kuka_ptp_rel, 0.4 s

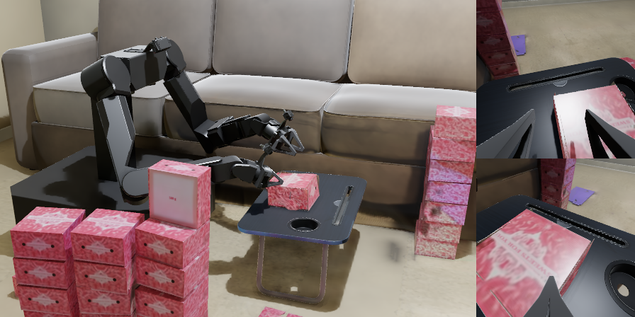R joints -28 20 39 -86 -31 1 30, 549 -55 339, 75 52 -40, 58 -81 3, 0. L joints 28 -10 -29 94 17 17 -50, 568 86 406, 87 -22 -44, -24 -97 2, 55. Camera 992 -1665 1029, -32 88 -34, 94 34 0

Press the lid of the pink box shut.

R: PTP_REL {A1 -0.10, A2 -0.04, A3 0.13, A4 0.58, A5 -0.02, A6 0.17, A7 -0.50}
L: GRIP(55.3)
